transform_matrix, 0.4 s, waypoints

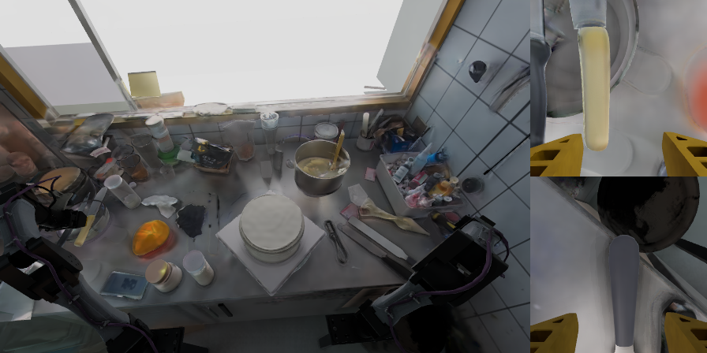R 146 -642 74, -10 -9 -99, -65 76 0, 51. L 363 633 175, 30 1 -96, 6 -100 1, 47. Camera -75 -54 880, 65 -2 -76, -7 -100 -3
right matrix: -0.753 -0.651 -0.097 0.146 -0.645 0.759 -0.089 -0.642 0.132 -0.005 -0.991 0.074; gripper: 0.051
left matrix: 0.953 0.059 0.296 0.363 0.059 -0.998 0.009 0.633 0.296 0.009 -0.955 0.175; gripper: 0.047

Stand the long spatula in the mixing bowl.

right matrix: -0.751 -0.652 -0.104 0.144 -0.648 0.758 -0.075 -0.638 0.128 0.011 -0.992 0.075; gripper: 0.050
left matrix: 0.952 0.075 0.296 0.363 0.075 -0.997 0.011 0.633 0.296 0.012 -0.955 0.175; gripper: 0.048
